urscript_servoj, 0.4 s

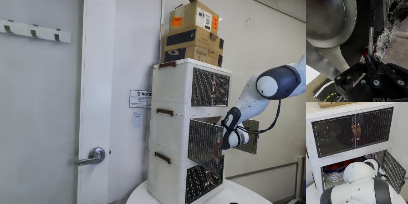R joints -14 67 -16 -81 3 196 99, 768 -384 328, 62 -43 -66, 63 -23 75, 9. Camera 152 570 628, 82 -57 -4, -57 -82 5
servoj([-0.2362, 1.1646, -0.2857, -1.4211, 0.0536, 3.4144, 1.7260])
rq_move(230)

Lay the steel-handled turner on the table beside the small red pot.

servoj([-0.2197, 1.1564, -0.3023, -1.4319, 0.0634, 3.4091, 1.7430])
rq_move(254)
